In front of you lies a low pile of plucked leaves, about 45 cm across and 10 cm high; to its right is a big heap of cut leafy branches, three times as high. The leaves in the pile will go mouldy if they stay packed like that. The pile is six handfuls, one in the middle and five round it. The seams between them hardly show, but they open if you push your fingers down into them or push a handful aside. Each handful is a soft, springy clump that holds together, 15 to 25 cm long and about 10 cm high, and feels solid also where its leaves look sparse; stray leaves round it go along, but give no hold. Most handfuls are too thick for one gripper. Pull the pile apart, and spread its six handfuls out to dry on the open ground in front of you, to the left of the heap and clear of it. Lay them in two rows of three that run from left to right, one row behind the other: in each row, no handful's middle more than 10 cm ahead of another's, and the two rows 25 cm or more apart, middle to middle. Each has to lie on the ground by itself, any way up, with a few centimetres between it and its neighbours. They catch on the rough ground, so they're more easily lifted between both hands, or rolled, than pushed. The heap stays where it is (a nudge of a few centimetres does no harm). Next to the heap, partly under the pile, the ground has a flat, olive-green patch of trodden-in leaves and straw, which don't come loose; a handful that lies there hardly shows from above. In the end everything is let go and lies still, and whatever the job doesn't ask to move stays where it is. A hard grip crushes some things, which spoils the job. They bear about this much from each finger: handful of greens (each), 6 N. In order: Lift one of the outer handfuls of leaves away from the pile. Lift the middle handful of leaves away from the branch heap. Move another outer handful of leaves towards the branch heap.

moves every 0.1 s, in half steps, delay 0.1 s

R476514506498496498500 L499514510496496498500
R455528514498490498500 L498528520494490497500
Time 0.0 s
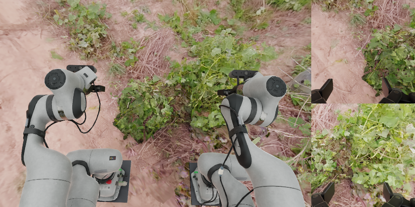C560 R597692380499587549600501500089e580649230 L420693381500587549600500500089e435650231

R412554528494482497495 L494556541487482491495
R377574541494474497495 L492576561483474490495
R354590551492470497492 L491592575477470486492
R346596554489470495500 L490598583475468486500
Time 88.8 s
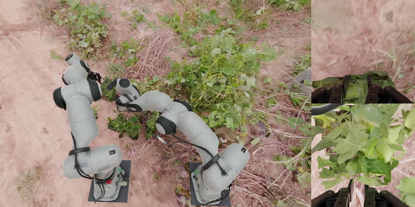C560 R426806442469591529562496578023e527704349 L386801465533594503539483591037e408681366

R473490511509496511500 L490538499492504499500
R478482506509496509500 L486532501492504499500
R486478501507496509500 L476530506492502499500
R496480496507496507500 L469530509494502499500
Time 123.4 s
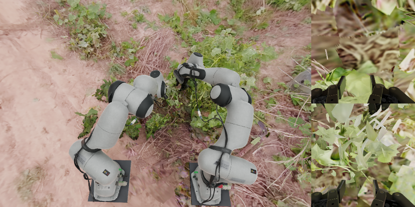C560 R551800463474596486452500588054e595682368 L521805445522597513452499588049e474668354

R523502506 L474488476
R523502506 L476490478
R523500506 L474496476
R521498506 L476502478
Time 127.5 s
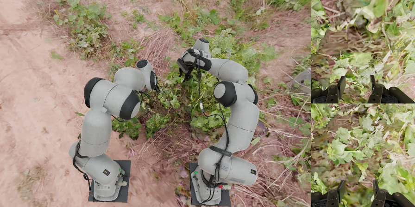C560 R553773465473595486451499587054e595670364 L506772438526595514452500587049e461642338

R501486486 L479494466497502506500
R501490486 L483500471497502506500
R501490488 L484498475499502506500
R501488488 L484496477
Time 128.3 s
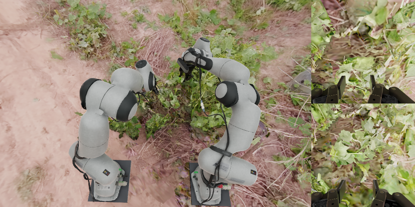C560 R553771464472595485451500587054e596668362 L503770434524596513453500588049e459639335

hold
L502502504
R500502504 L503504506
R501502506 L503504506
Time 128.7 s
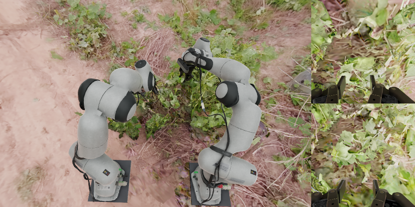C560 R553770463473595484451500587054e596667362 L502769433524596513453500588049e458638334

R501502506 L503504506
R501502506 L501504506
R501502506 L501504506
R501502506 L501504506
R501502506 L501504506
R501502506 L502504504
R501502506 L502504504
R501502506 L502504504
R500502504 L502502504
R500502504 L502502504
R498504502 L502500504
R498504502 L504498504
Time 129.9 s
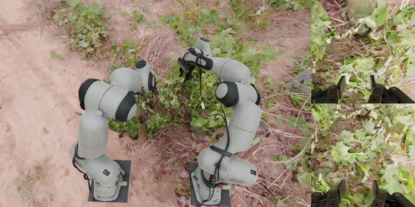C560 R554770463473595485451500587054e596667362 L502770433523596513453500588049e458638334

R498504502 L504498504
R498504502 L502498504
R498502502 L502500502
hold
hold
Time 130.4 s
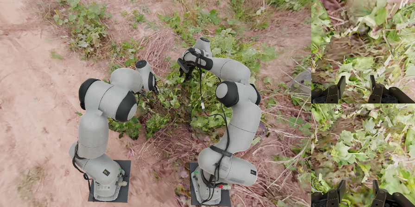C560 R554771463472595485451500587054e596667362 L503770434523596513453499588049e458638334

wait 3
R486518497500494500500 L512516499498494498500
R471534493500488500500 L524534500498488498500
R451568486500478500495 L547568504500476500500
R438596484502470498495 L565596508502468500500
R453612488502476498495 L557618509502474500500
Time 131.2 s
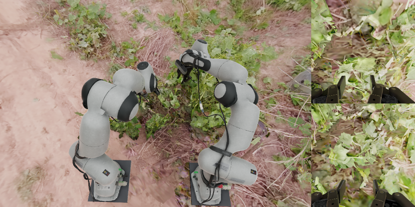C560 R548775462472594483447500585052e595670364 L505774433522597514447500585049e461641336

R474614496502484496500 L543628508502484498500
R496610502502490496500 L519628512502492498500
R513604507502492496500 L503622516
R517594509504494498500 L497606516
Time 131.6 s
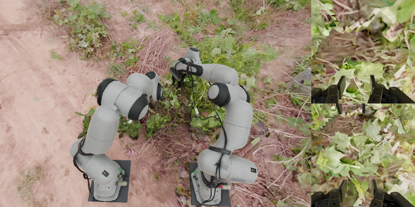C560 R542792459473594480442500581049e591678368 L512793432520597516440499580049e469651343

R515586509504494498500 L497594514
R511574509504494498500 L497576514
R509566507504494496500 L499564512500502496500
R500546502504494496500 L507542515
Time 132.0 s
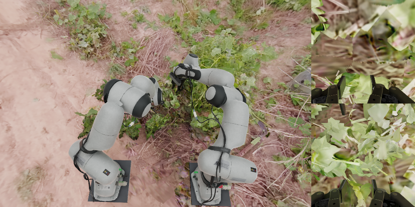C560 R543805460473594481442500581049e591686370 L512808433519597516439499579049e472661350

R494530497504494496500 L514524521502500496500
R489516491502494496500 L520510522503500494500
R489506487502494496500 L524502522504500496500
R489502485501496494500 L522498520
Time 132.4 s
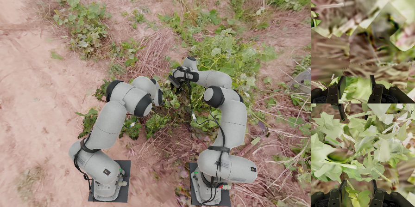C560 R540811459473594481441499581049e589690371 L513812435520597516439500580049e473666353

R490504481501496494500 L522498518
R492504479501496494500 L517500514
R496504476501496494500 L513500513
R502502478 L507498511
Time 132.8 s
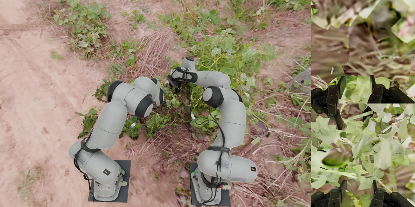C560 R538811459473594481440499580049e588690371 L517812437521596517440499580049e473667354

R502498478 L505498508
R502498478 L503498506
R502498478 L500498504
R502498478 L500498504
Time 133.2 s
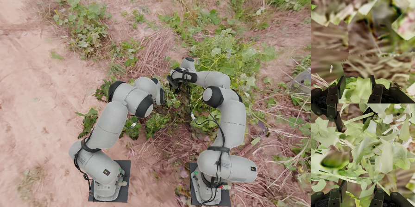C560 R538812459473595482440498580049e588690371 L517813438521596517440499580049e474668354

R502498478
R502496478
R500496478
R502496482
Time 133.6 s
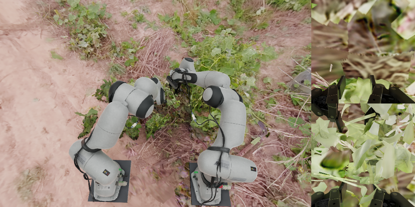C560 R538812458475595482440499580049e588689371 L518812439521596517439500579049e475668353

R503496492
R506494499
R506496503
R504498502
